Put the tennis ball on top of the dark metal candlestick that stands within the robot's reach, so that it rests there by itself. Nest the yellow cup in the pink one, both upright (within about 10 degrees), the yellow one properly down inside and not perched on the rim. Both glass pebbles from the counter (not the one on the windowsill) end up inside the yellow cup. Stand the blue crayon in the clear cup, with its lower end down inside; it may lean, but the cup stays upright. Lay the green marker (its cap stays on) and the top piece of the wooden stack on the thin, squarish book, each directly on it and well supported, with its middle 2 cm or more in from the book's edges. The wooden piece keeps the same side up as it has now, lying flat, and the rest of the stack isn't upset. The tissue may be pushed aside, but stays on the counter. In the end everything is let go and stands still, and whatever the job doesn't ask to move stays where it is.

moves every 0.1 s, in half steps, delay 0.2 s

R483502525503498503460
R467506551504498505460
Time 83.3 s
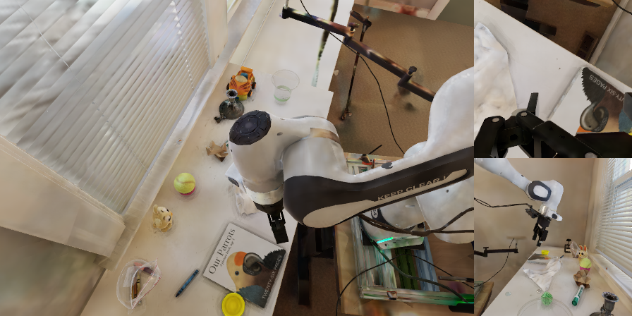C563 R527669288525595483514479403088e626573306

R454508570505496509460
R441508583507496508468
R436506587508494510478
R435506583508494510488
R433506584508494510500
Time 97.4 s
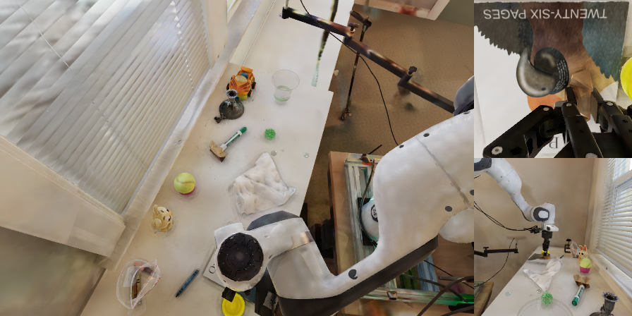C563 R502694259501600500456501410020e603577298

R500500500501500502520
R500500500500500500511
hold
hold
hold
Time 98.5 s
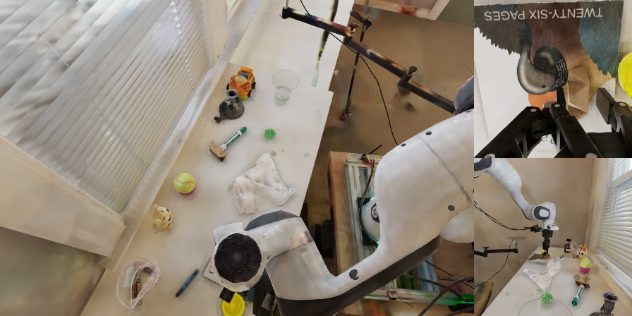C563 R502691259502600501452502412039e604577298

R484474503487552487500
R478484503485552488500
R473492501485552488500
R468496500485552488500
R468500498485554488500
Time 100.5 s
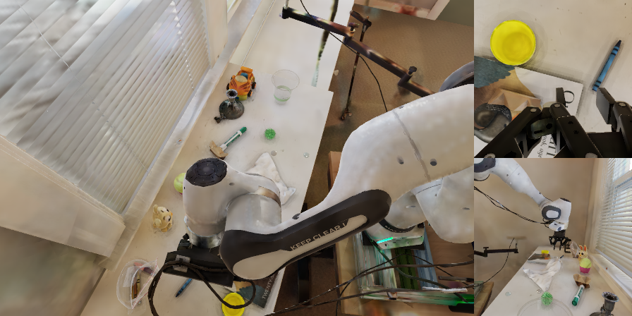C563 R481683261493593463402501522039e597579300

R487508511489538506500
R488508508490536508500
R489506506490536508500
R491510505490538508500
R493510504490538508500
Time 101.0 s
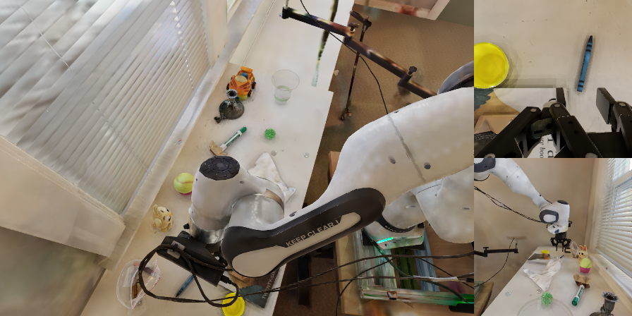C563 R476685262481590460411501545039e597579300

R496512506490538508500
R500508506494528506500
R504504507497520505500
R507500508499512503500
R507498508499508503500
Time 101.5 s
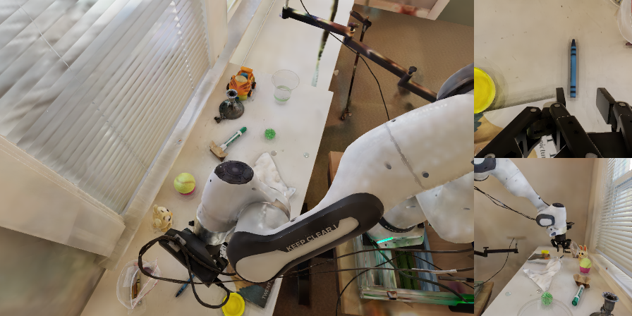C563 R473687262471587461421501561039e597579300

R507498508499506503500
R507498508499506504500
R509496508499506503500
R510496505
R507496502
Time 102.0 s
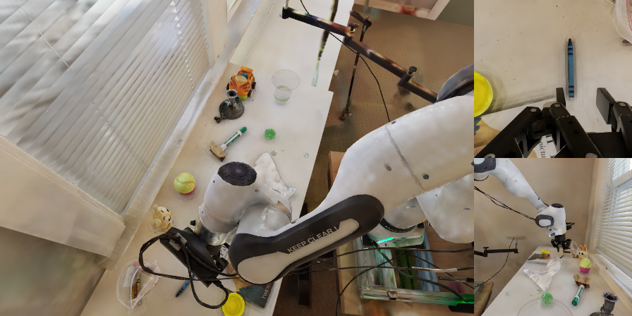C563 R473687263469587461423501564039e598579300

R504496501
hold
hold
R496502501
R496502501
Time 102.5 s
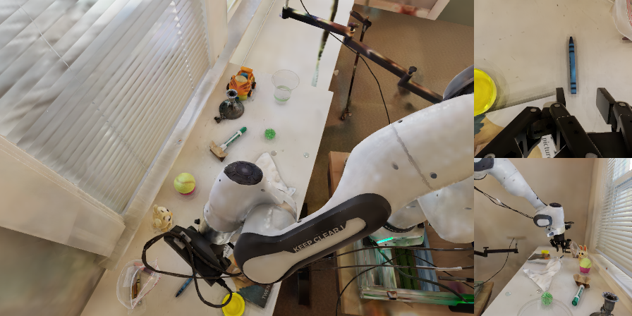C563 R475686263468586461423501564039e599578300

R496502501
R496502499
R497502499
R497502499
R497502499
R491512492500498500484
R487522485500498500484
R480534479500498500488
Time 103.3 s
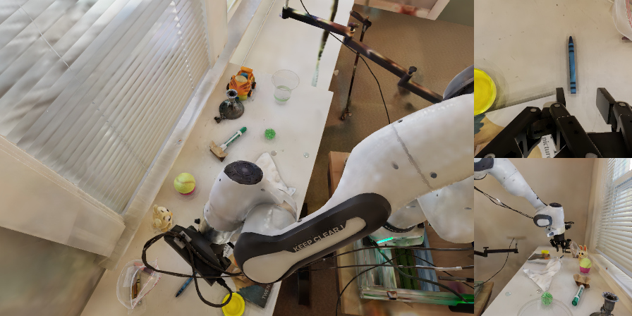C563 R475686263468586461423501564036e599578300

R476542479
R472542480
R471538482
R471530484
R474524486
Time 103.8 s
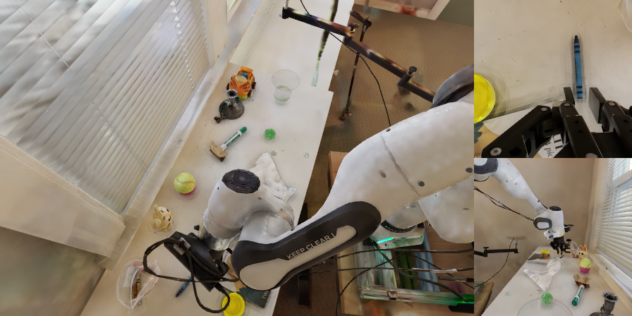C563 R474692261469587461424502565024e596580299

R476522485
R476520485
R478520484
R478518486
R482512489
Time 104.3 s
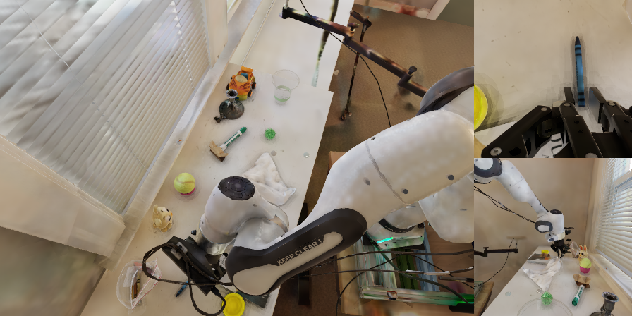C563 R472696259469587461424502565024e592581298

R482508491
R485504492
R485502492
R487502494
R488504496
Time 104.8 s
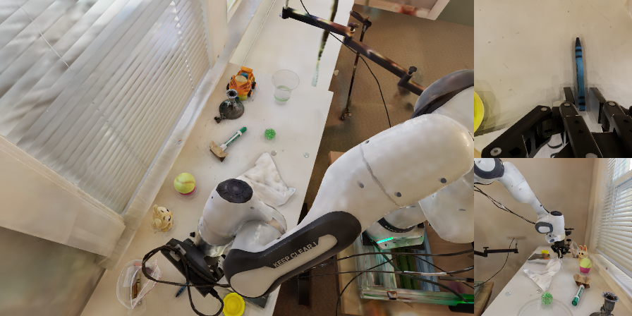C563 R471697258469587461424502565024e590582297

R491504497
R494504500
hold
hold
hold
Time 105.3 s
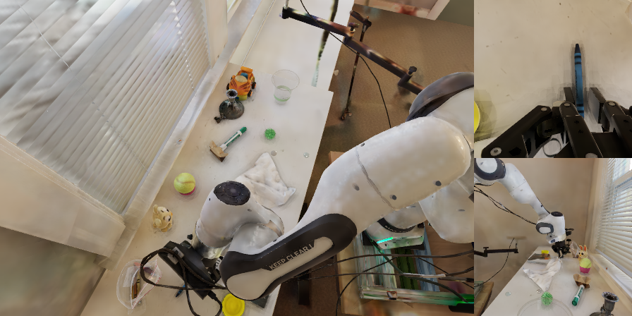C563 R469698257468586461423501564024e589583297

R503498501
R504498501
R504498501
R504498501
R504498501
R504498501
R504498501
R504498501500500500476
R504498501500500500476
R504498501500500500480
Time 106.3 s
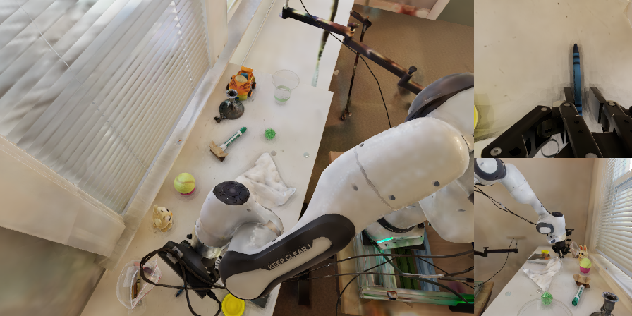C563 R469698257468586461423501564020e588583297

R504498501500500500490
R504498501500500500493
R504498501500500500493
R504498501500500500493
R504498501
R504498501
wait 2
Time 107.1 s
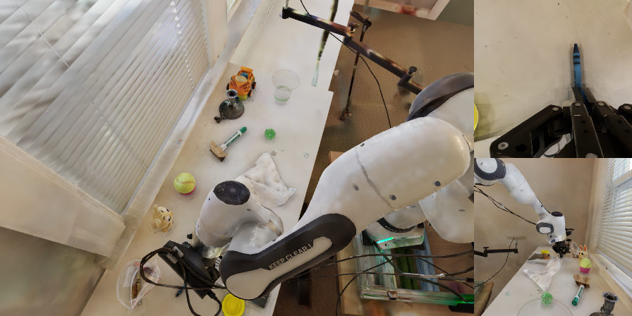C563 R469698257468586461423501564006e589583297

hold
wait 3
R501476504502496499493
R503450509503494497493
R514432529506486494493
R523422549509484490493
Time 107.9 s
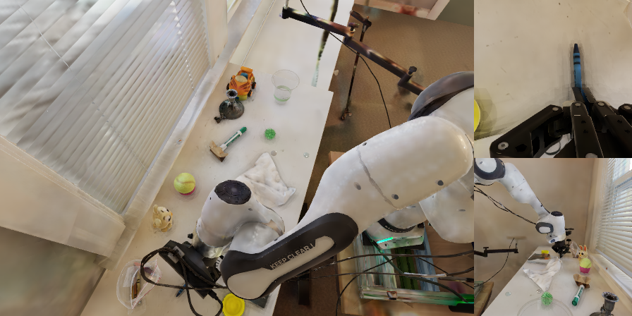C563 R470697258468586461423500563006e590582297

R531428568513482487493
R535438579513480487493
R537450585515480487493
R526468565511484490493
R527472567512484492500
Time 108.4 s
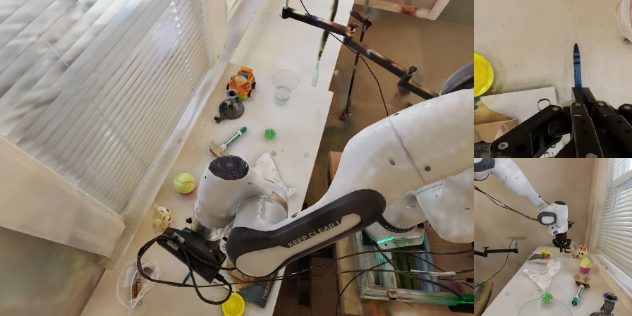C563 R475683268477590463415500553004e599578301

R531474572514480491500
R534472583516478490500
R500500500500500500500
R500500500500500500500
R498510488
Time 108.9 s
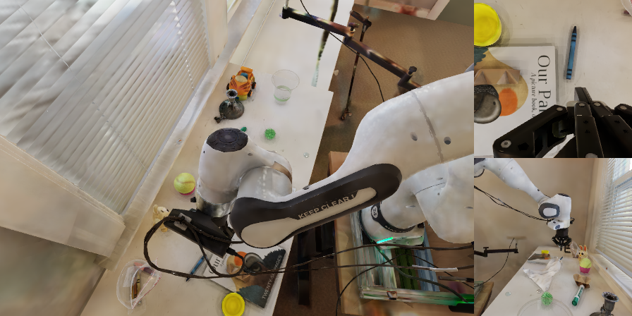C563 R480678279482593467411499545000e604577303

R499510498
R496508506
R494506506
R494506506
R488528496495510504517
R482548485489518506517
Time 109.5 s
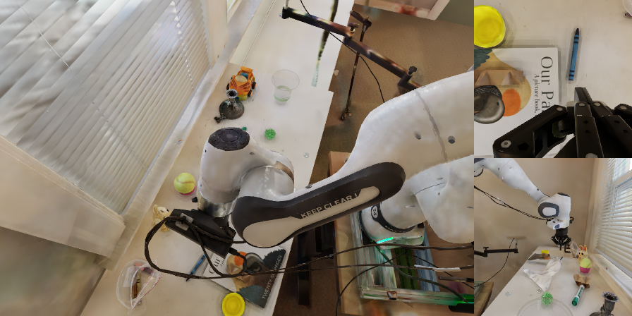C563 R481679277483592466411500545000e604577303

R478568473484526508514
R479578469482526508500
R482562477487518506500
R480554479493510504500
R479542482497504503500
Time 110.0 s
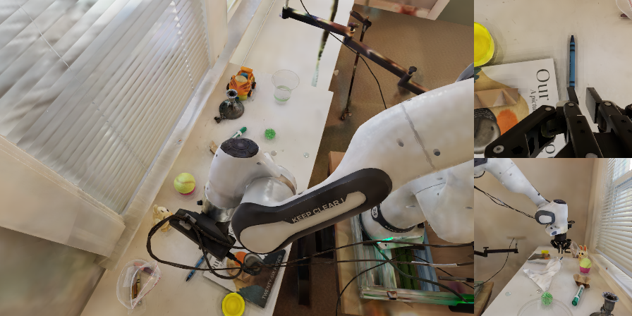C563 R479686273474588461417501555017e602577302

R477536480
R479534482
R478530484
R476526485
R476524485
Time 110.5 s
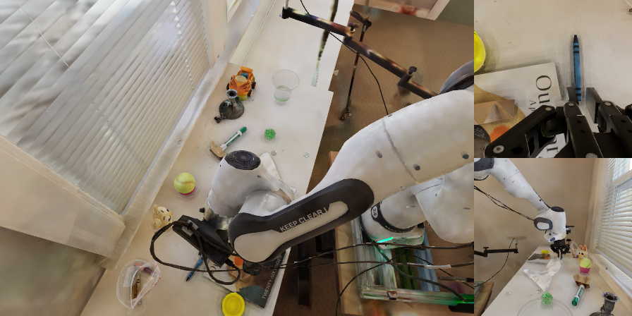C563 R478694271472587460418501558017e598579301

R474522486
R473522484
R474520486
R478518486
R481516487
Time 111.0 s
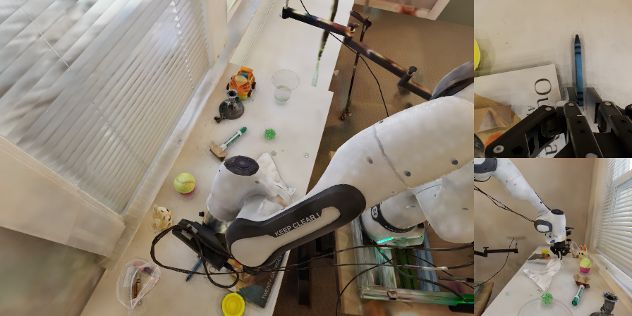C563 R477697270472587460419500558017e595580300

R484512489
R484512489
R484510489
R486510490
R489506493
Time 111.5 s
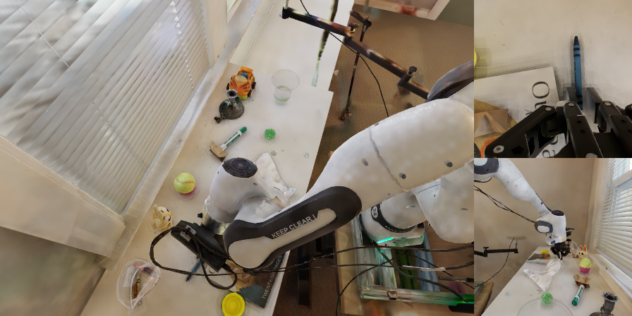C563 R476698269472587460419500558017e594580300

R491502499
R497502503
R499502504
R501502504
R501502504
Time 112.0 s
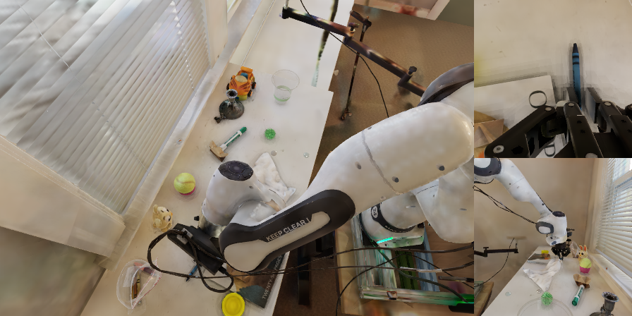C563 R474699268472587459418500558017e592581300

R501502504
R501502504
R501502504
R501502504
R501502504
R501502504
R501502504502502499482
R502502506502502499482
R503502503500500500486
R506502500499500498493
R506502500499500498493
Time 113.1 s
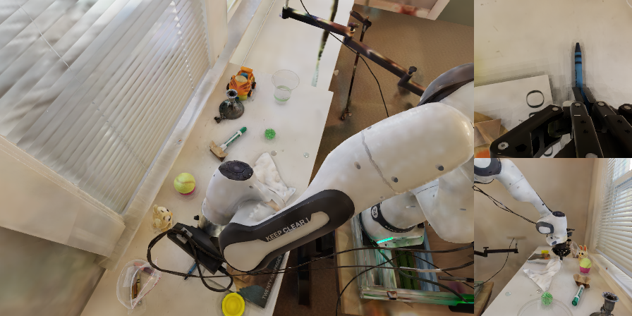C563 R474699268471587460419500558007e592581300

R506502500499500498493
R506502500
R506502500
R506502500
R506502500
R506502500
R506502500
R506502500
R506502500
R506502500
R508474506501498497493
R510448509505494496493
R519428532508486493493
R522408547511482494493
R524400564511480496493
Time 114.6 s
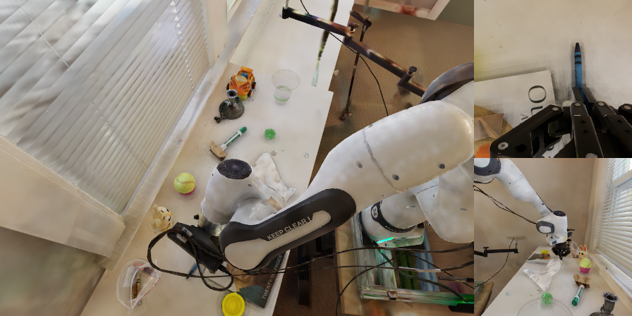C563 R476698270476589461417502555007e594581301

R524402572514480497493
R525408576514478497493
R515428552511484501493
R515434552511482501493
R517438558513478502493
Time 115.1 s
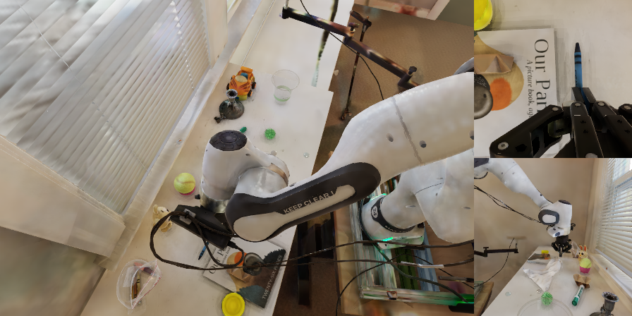C563 R482688282485592465411503546007e601578304

R521436569515474501493
R511440558511480503493
R512438561511480503493
R515438564513478502493
R521438575515474501493
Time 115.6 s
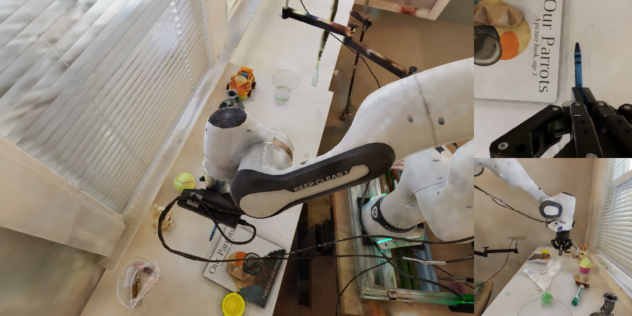C563 R488682295492595471407503536007e606576306

R513442557512480504493
R512442561512478504493
R516444566514476504493
R522442577516474503493
R512446561512480504493
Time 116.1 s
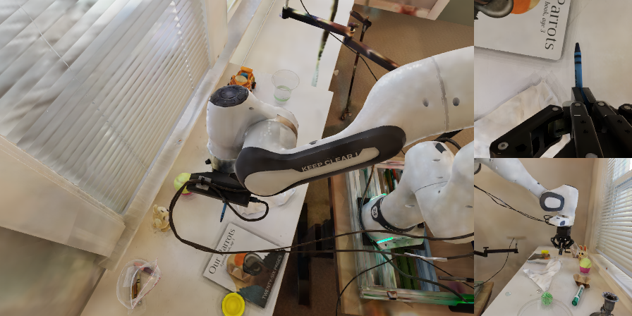C563 R494678306497597477403504526007e609575307

R515444563513480506493
R517444568515476506493
R522444577516474505493
R514448561515478506493
R515448564515478506493
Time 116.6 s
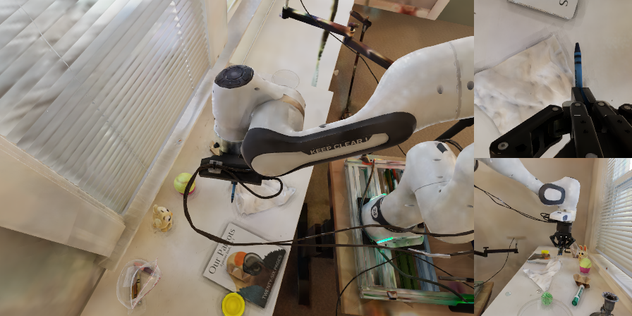C563 R500674319501599485401504515007e613575309

R519448570515476506493
R522448579517474507493
R517452564513480506493
R520452565515478508493
R523452568515476508493
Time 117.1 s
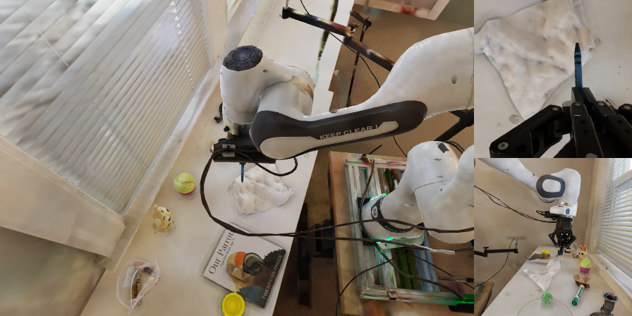C563 R505670333503600493400503503007e617574310

R528452577517474507493
R522456560513478508493
R524456564513478508493
R527458567516476509493
R529456579518474509493
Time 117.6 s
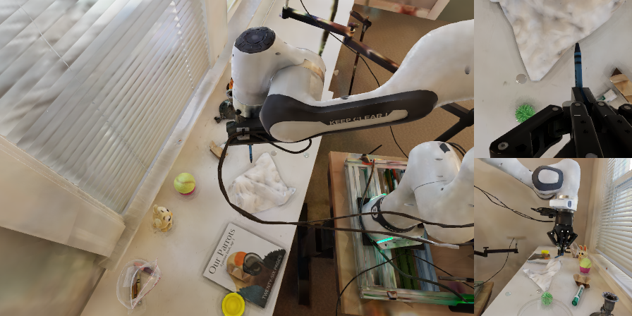C563 R511666347503600502400503491007e622574310

R520460561514478510493
R517460564515476512493
R517460570517474513493
R521460582520472514493
R513462565515478514493
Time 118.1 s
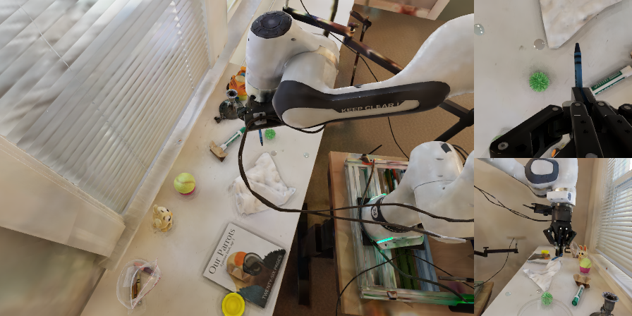C563 R518663360503600510402504480007e627574311

R516462566515478514493
R515460571518474515493
R519460582520472516493
R513462563516476516493
R515462564516476516493
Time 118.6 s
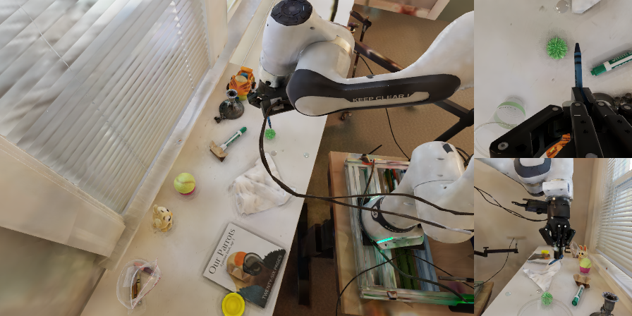C563 R523661372499599517405504470007e632574311

R515462571518474515493
R519462582520472516493
R513464565517476513493
R514464567516476516493
R513464571518474515493
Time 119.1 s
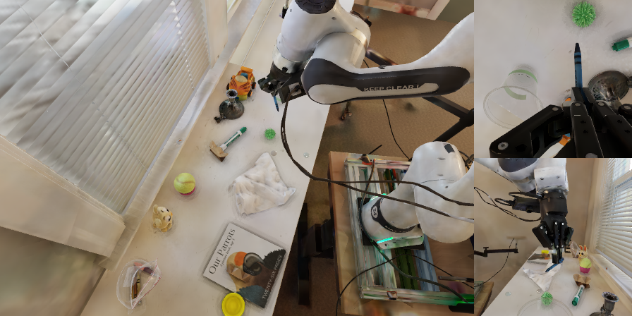C563 R530659387492597524409503458007e637574311

R518464585520472516493
R514466567518476515493
R513468565516478516493
R510468560516478516493
R510470560518478515493
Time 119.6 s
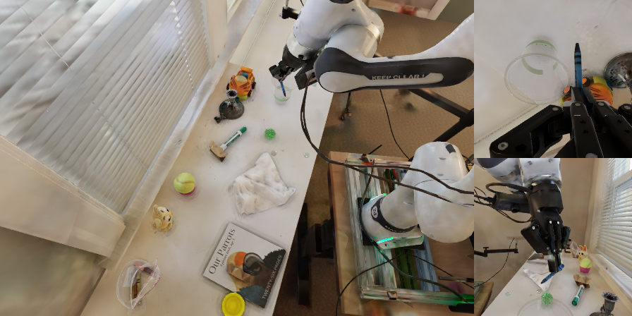C563 R535658399485595528414502449007e640575311

R508470556517480513493
R505470547515482512493
R499470536512484511493
R495472529512486511493
R491474524512486511493
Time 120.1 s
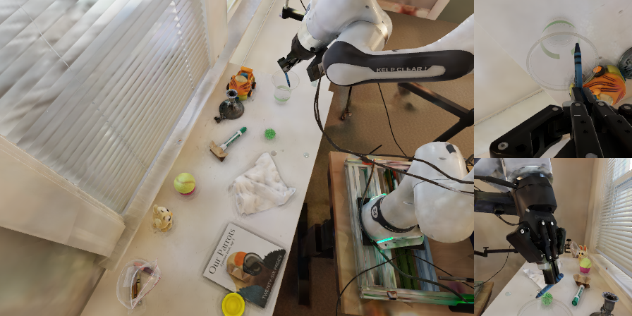C563 R540659409479593531419501441007e642575313

R488478521512486511493
R488478521510488511493
R489478523510488511493
R489478523510488511493
R485476518510490509493
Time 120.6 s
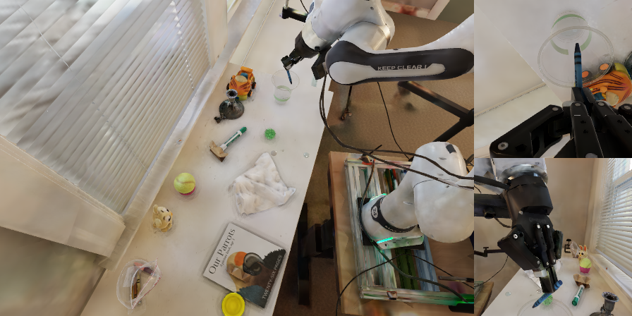C563 R542660412476592532421501438007e643576313

R480474511508492510493
R477472508508492510493
R477470508507492508493
R477470508507492508493
R479470507507494508493
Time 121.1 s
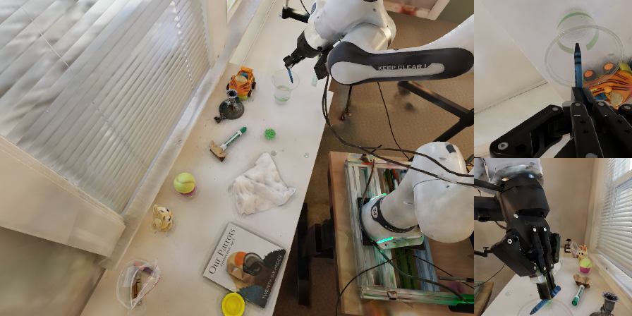C563 R543661414475591533422501437007e643576314

R483472506506494506493
R489478504504496505493
R495484504
R499492503
hold
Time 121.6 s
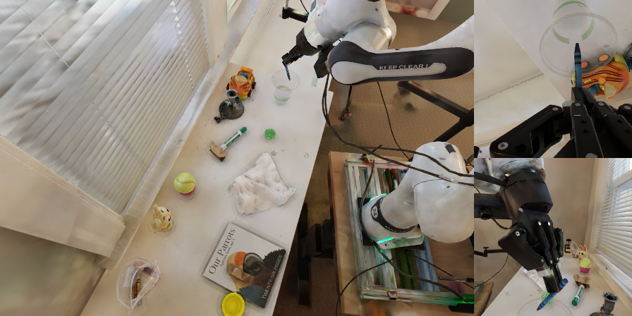C563 R540658414471589535424500435007e644576314

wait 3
R497532499
R497562497
R496584495
R496580495
R497574497
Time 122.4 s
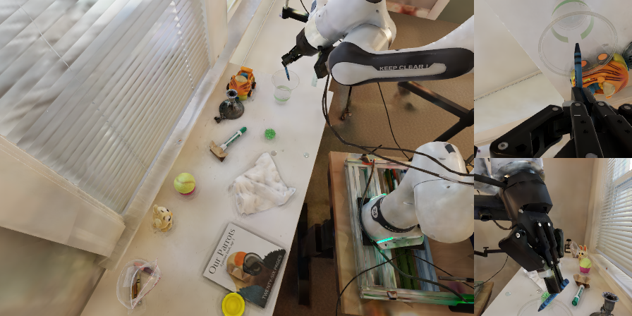C563 R540661414470589535425500434007e643576314

R497564499
R498558501
R500552500
R500544500
R499538498
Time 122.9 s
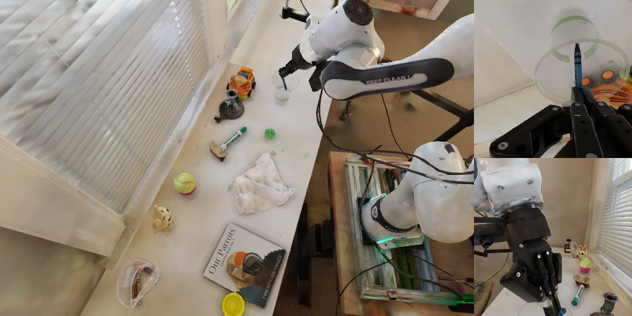C563 R539672414470589535425501434007e639575316

R497534499
R499532498
R499532498
R499532498
R499526498
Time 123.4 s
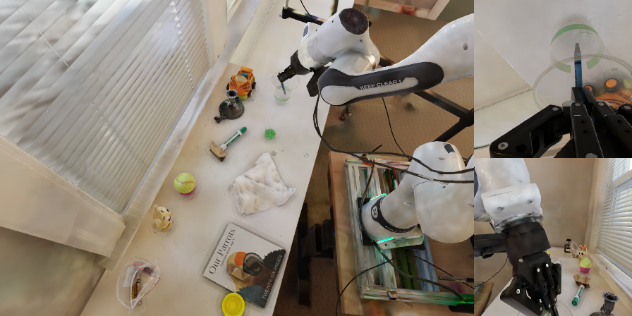C563 R539676414470589535425501434007e635575317

R499520498
R499514498
R501512497
R501510497
R502506499
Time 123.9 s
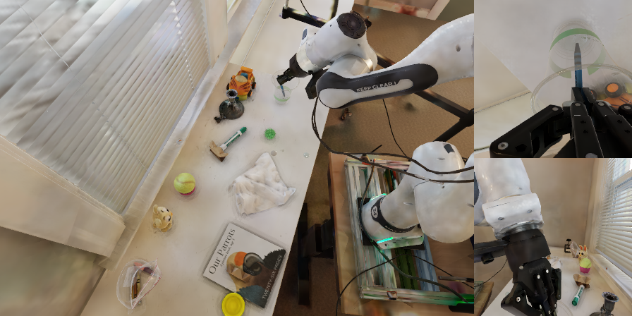C563 R539679414470589535424501434007e633575318

hold
hold
hold
R503498501500500500514
R503498501500500500510
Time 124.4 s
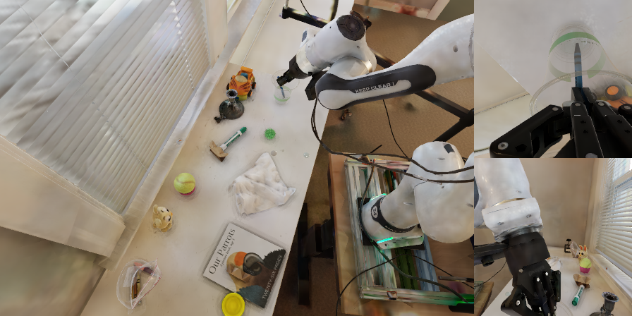C563 R539680413470589535424500435007e633575318

R503498501500500500509
hold
hold
hold
hold
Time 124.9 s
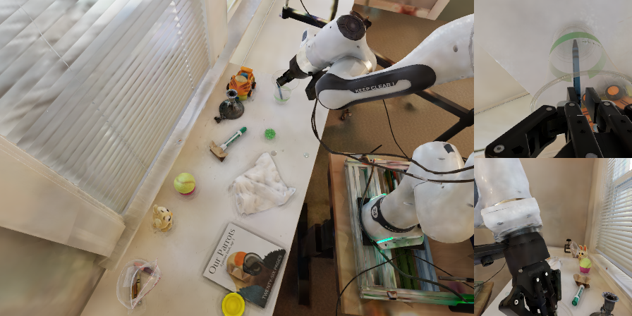C563 R539680413470589535424500435016e633575318

R500452500
R500406500
R496394493497492499500
R495398485496484495500
R485432469493472492500
R475462456490464491500
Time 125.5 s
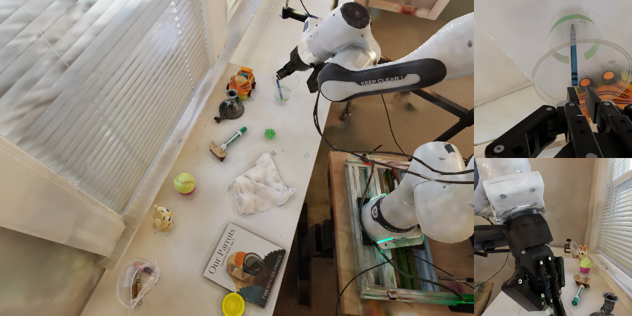C563 R538671414469589535426500433016e637575317

R458488444490458489500
R453502442489452487500
R451510441489450485500
R451512443490450484500
R451516447492450482500
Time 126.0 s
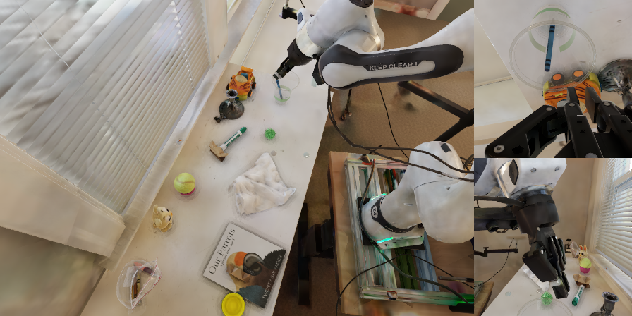C563 R532666405466592521447500415016e641576318

R450518451494448481500
R449522454496448480500
R449524456497450480500
R450526458499450479500
R450526458499450477500
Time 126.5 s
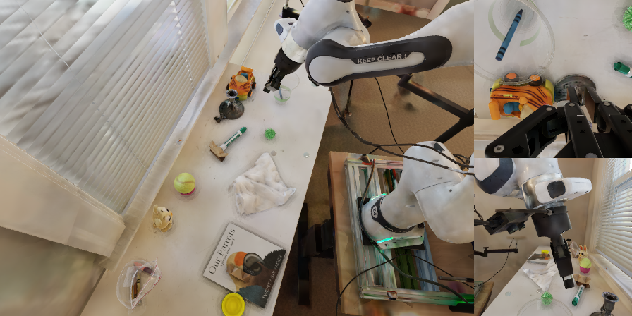C563 R524669395468594508475499403016e637576322

R451528460501450478500
R451528462503450478500
R451528462503448478500
R453528461505448477500
R452528463507450477500
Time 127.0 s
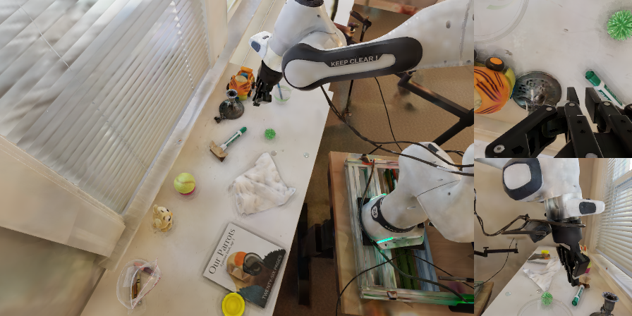C563 R515674385476597498508500400016e625575322

R452530463508450478500
R452532463508450478500
R454532465510450480500
R467522477509464482500
R469520477508468485500
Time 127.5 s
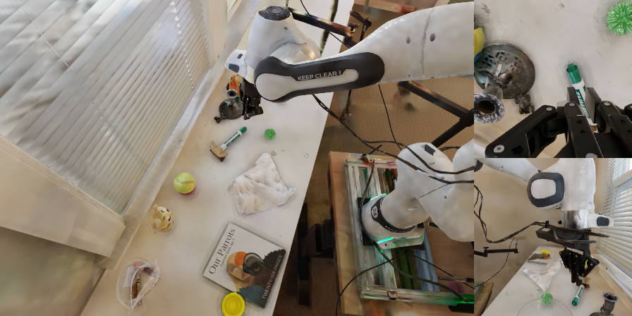C563 R507680377486599495540501408016e610576317

R471516478506472485500
R473514477504472488500
R477510482505478490500
R480510484505482490500
R483508487503484491500
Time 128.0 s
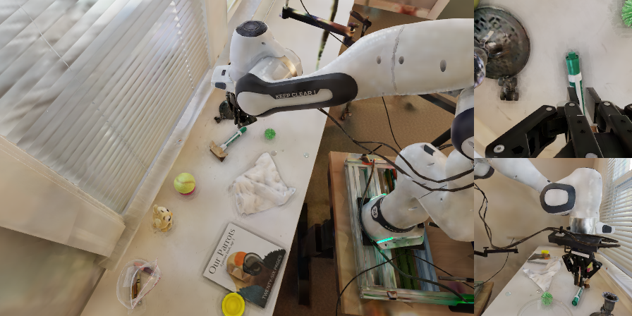C563 R502685372493600497559502419016e600578313

R485508486503486491500
R485508486503486491500
R485508486504486492500
R485508486502486493500
R488504489502490493500
